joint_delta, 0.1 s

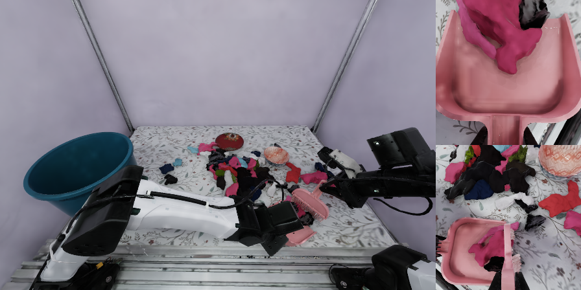R joints 19 45 45 -56 -12 -15, 188 -294 184, 47 38 -80, 61 -79 -1, 8. L joints -81 134 102 -28 -13 -21, 121 -153 43, 30 -46 -83, -84 -54 0, 26. Camera -92 8 579, 77 2 -64, 2 -100 -1

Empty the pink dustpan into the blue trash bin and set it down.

R607512524493578638492 L500500500500500500474
